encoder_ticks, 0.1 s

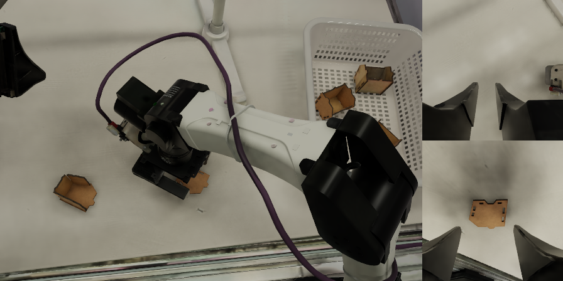R joints 53 119 87 -56 0 -9, 221 -22 31, 1 1 -100, 88 -48 0, 70. L joints 0 75 57 -24 27 8, 350 236 183, 66 -46 -60, -42 -88 21, 22. Camera 21 5 719, 37 -9 -93, -2 -100 9
2650,3405,3037,1409,2052,1951,70,2053,2898,2694,1773,2361,2136,22

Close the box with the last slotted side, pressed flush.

2652,3426,3011,1437,2055,1946,70,2053,2898,2694,1773,2360,2136,22
